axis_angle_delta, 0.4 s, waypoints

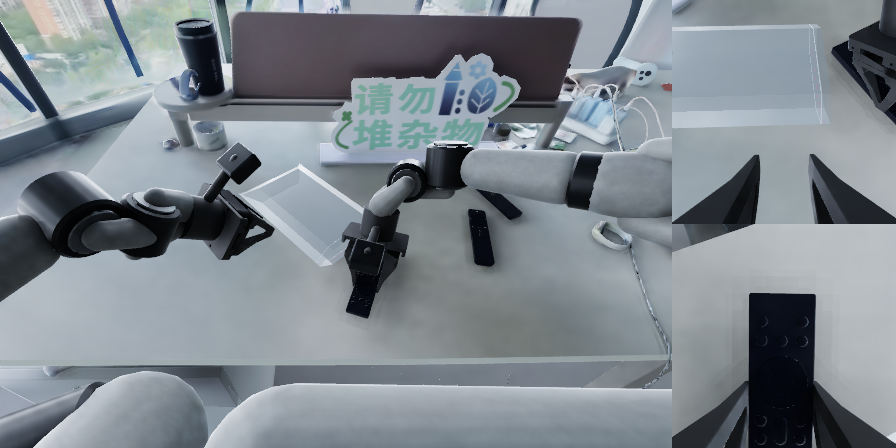R 392 -3 32, -40 12 -91, 30 96 -1, 38. L 427 171 130, 52 -57 -64, -74 -67 0, 30. Base. Camera 62 59 506, 70 -1 -71, 1 -100 2

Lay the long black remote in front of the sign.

right position: 0.8 -1.9 3.6; rotation: -0.01 -0.20 -0.98 8.7; gripper: 0.0
left position: 0.0 0.0 0.0; gripper: 3.0
base: 0.0 0.0 -0.1
